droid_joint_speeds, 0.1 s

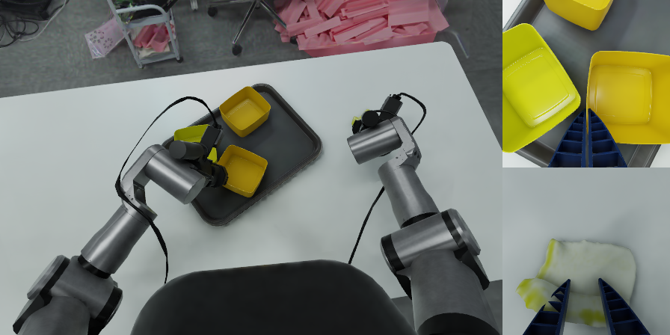R joints -44 -30 18 -43 -12 48 -39, 556 -427 19, 49 -35 -80, -59 -81 0, 37. L joints -39 21 -33 -84 30 72 75, 466 44 55, 36 -26 -90, -45 -89 8, 2. Camera 120 -21 904, 38 -4 -93, -9 -100 0

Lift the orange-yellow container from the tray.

[-0.08, 0.02, 0.00, 0.13, -0.05, 0.00, -0.06, 0.70, 0.00, 0.00, 0.00, 0.00, 0.00, 0.00, 0.00, 1.00]
